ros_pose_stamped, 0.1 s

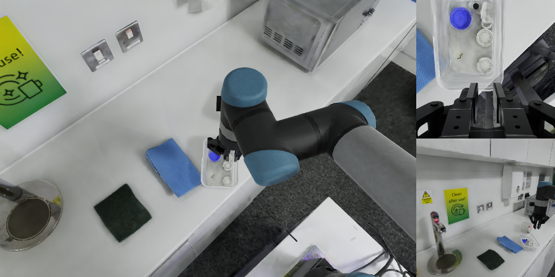R 417 -15 189, 1 0 -100, -65 -76 0, 16. Camera 229 211 832, 37 -29 -88, -63 -78 -1
pose: {position: {x: 0.4166, y: -0.0153, z: 0.1895}, orientation: {x: 0.937, y: -0.348, z: 0.004, w: 0.000}}
gripper: {position: 0.0158}

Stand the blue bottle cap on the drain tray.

pose: {position: {x: 0.4573, y: -0.0215, z: 0.1183}, orientation: {x: 0.938, y: -0.347, z: 0.000, w: -0.001}}
gripper: {position: 0.0153}
